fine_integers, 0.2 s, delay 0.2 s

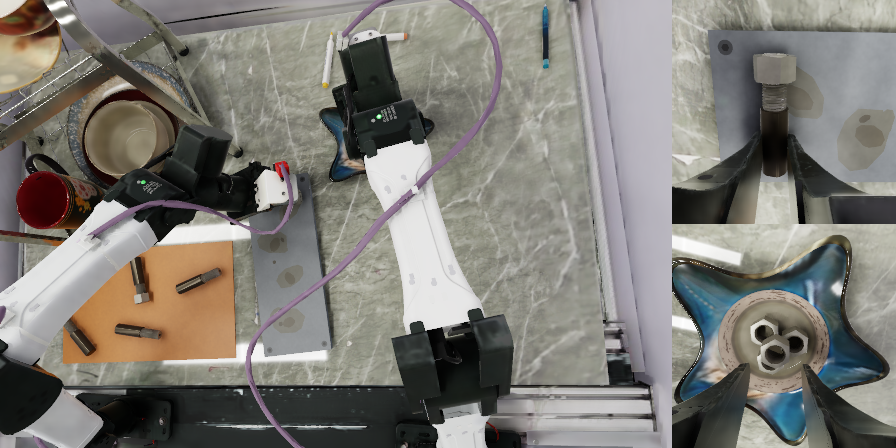R 535 -160 75, 49 16 -86, 33 -94 2, 44. L 410 33 37, 9 -54 -84, -99 -17 1, 20. Camera 304 -194 707, 10 15 -98, 3 -99 -14
53545,-16023,7520,-29159,-4965,-8121,4386,41008,3279,3651,20657,-17311,6102,2049

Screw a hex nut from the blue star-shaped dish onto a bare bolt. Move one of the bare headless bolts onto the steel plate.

53544,-16021,7519,-29159,-4956,-8120,4430,40744,3278,3655,20614,-17259,5937,0
